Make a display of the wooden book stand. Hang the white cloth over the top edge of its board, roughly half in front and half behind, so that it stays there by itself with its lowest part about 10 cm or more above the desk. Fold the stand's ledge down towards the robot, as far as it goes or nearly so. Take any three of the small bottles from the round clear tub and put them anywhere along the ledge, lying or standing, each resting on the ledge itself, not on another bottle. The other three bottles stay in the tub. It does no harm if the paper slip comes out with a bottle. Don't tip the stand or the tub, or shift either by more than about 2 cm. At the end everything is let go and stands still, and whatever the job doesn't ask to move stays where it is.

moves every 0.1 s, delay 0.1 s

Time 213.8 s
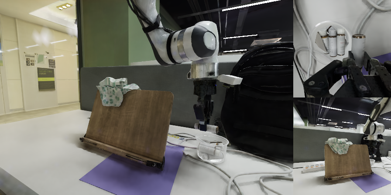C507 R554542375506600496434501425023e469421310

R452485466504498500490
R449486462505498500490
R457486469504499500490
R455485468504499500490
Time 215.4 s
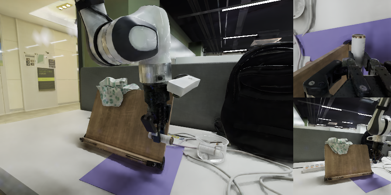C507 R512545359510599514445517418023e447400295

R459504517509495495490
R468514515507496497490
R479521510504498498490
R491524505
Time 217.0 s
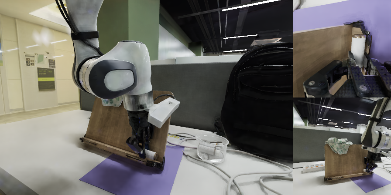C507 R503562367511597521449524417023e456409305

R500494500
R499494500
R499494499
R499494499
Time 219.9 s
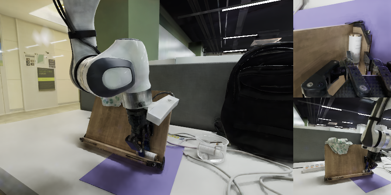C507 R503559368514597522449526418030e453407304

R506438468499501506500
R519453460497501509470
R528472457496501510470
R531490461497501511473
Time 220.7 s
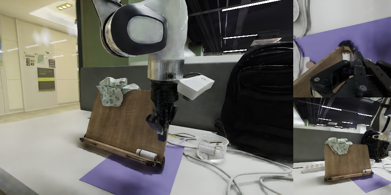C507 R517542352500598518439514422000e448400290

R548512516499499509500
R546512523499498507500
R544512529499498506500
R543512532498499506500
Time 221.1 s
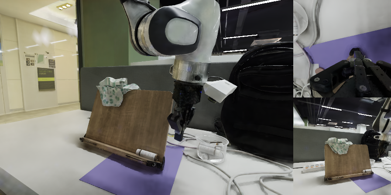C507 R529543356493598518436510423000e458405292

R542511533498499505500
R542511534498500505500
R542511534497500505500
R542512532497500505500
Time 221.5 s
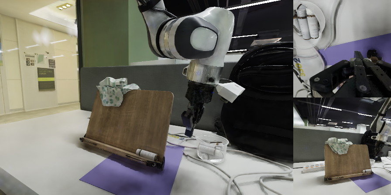C507 R540543367489598519436507424000e468413298

R543512532497500505500
R544512531497500504500
R543513529497500504500
R534513520497500503500
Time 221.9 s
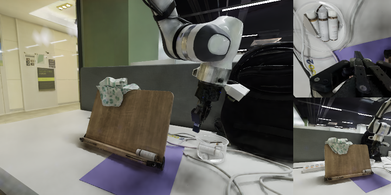C507 R549543376486597518435505424000e474421302

R531513516497500503500
R527512512497500503500
R526510510497500503500
R524510508497500502500
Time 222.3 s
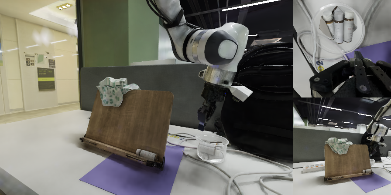C507 R555544383484597518435503424000e479429306

R522510506497500502500
R519510503497500501500
R517510502497500501500
R516510500497500501500
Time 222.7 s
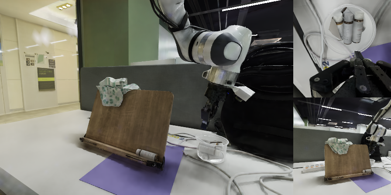C507 R560545387483597518434503425000e482436308

R515510499497500501500
R515510498497500501500
R513509496497500501500
R511509494497500501500
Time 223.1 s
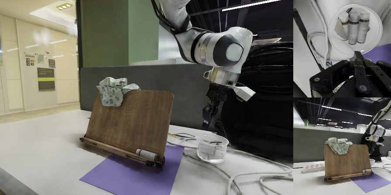C507 R561545389482597518434502425000e483439310

R509509492497500501500
R508509491497500501500
R507509490497500501500
R506509490497500501500
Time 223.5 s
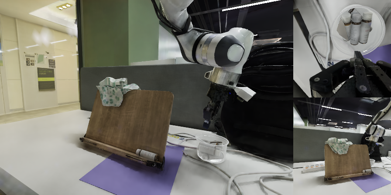C507 R562545390482597518434502425000e484441310

R506508492
R504505495
R503502497
hold
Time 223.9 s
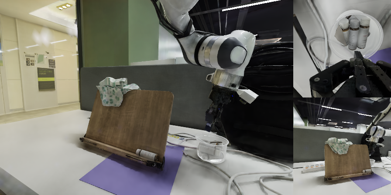C507 R564547388481597516434500425000e484443310

hold
R499498500
R498499501
R497499501
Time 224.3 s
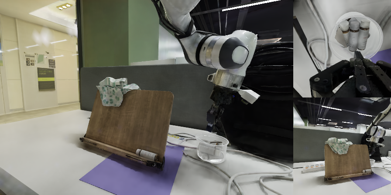C507 R564547387481597516434500425000e485443310

R497499501
R498499501
R498500500
hold
hold
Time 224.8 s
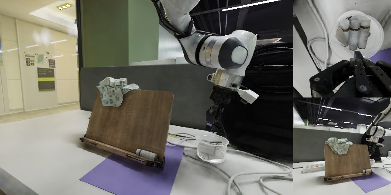C507 R564547388481597516434500425000e485444310

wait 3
R497506501504502505500
R496512503509503510500
R496517506514505514500
R499520509517506517500
R502521511519506517500
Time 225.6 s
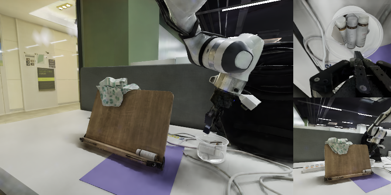C507 R561551388471593524431498428000e488447307

R503521514520506517500
R505515514516503511500
R506508513511501506500
R504506514507500502500
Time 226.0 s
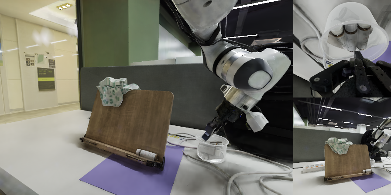C507 R561556388461585537427497432000e492454303

R502506515506499501500
R500508514505499500500
R500512512504499500500
R501514511504499499500
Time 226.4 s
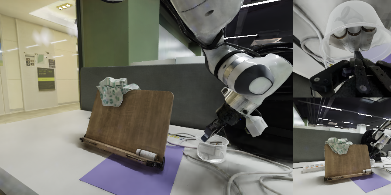C507 R560558390460583539427497432000e493457303

R502515511504499499500
R504512511504499498500
R506511511504500498500
R506511511504500498500
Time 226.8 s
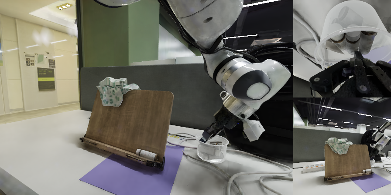C507 R559561390458582539427496431000e494459303

R507511510503500497500
R507513509503500497500
R506515509503500497500
R507515508503500497500
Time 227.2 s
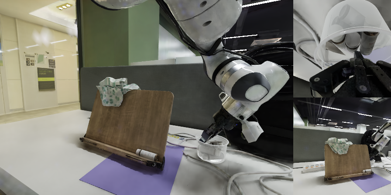C507 R558562391458582540427496432000e494460304

R507513508503500497500
R507511507503499497500
R507510506503499497500
R507510506503499497500
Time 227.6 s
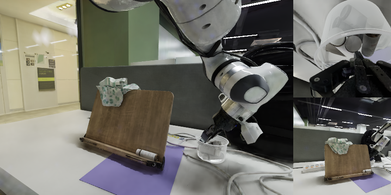C507 R558563391459582540427496432000e494461304

R507510506503500497500
R507510505502500498500
R506508503
R505506502
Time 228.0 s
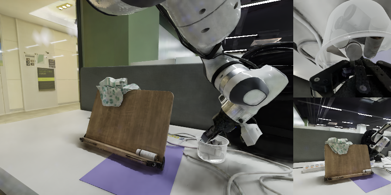C507 R559564393459581542427499431000e494462304

R503506500
R501505499
R500505498
R499505497
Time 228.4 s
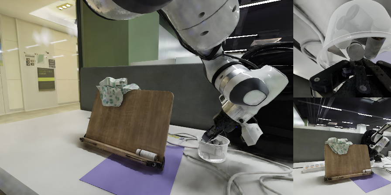C507 R560564394460581542427500431000e494463305

R499505497
R499505497
R499505497
R499505497
R499505497
R499505497
R499501496
R498498494
R498494493
R498491492
R498485490
R498479488
R498472486
R497466485
R495464484498498497500
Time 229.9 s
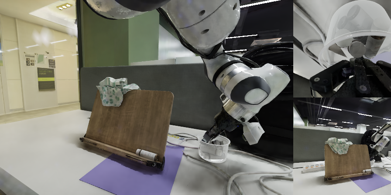C507 R562562393462582542427501432000e493461305

R493464483496496494500
R492468483494493488531
R491471482491491483531
R490474481489490480527
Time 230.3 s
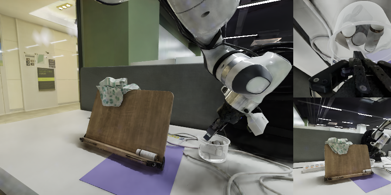C507 R565556392469586540430508429012e492454305

R488475481488489479518
R488476479488489479509
R489476477488489478500
R489477475488489478500
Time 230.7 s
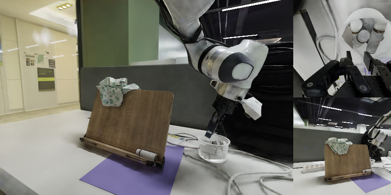C507 R568552392487594530440517422030e486443307

R489477474488489478500
R486480477491492486500
R483483479494495493500
R483486481496498497500
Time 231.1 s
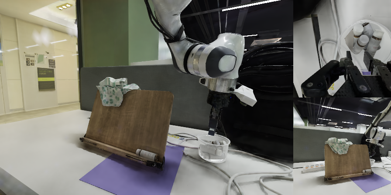C507 R569549390502597523450521416031e482436309

R486489481497499499500
R486490484497499500500
R486490486497499500500
R486491488
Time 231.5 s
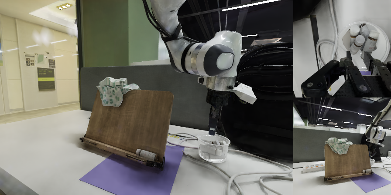C507 R568548388504598522451521415031e480433309

R487494490
R488499492
R491504494
R495506498
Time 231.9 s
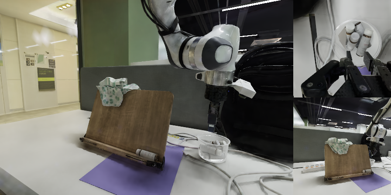C507 R565545385504598520453519414031e478429307

R498505501
R501503503
R502501504
R503501504
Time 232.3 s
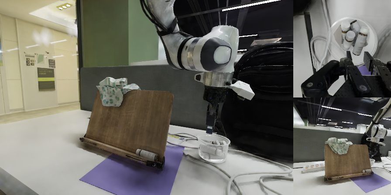C507 R564546384503598519452519414031e478429307

R503501503
R503501503
R503501503
R503501502
R503501502
R503501502
R503502502
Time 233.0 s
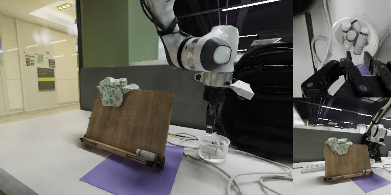C507 R564546385503598520452519415031e478429307

R502502502
R501502501
hold
hold
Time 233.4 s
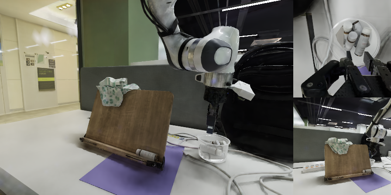C507 R565546385504598520452519415031e478430307

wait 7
R504507498500503501500
R509515497500506501500
R514522496500509501500
R517525496500510500500
